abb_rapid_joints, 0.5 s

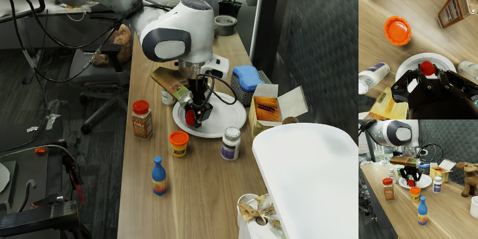R joints -6 22 5 -111 -3 133 -20, 619 -6 21, -1 0 -100, -36 93 1, 39. Camera 428 -697 635, 16 74 -65, 98 -22 -1
MoveAbsJ [-5.5,21.9,5.2,-111.2,-3.2,132.6,-20.5], vmax, fine, tool0;
g_MoveTo 39.2;

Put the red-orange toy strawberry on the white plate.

MoveAbsJ [-5.6,21.3,5.3,-111.9,-3.1,133.1,-20.6], vmax, fine, tool0;
g_MoveTo 0.0;
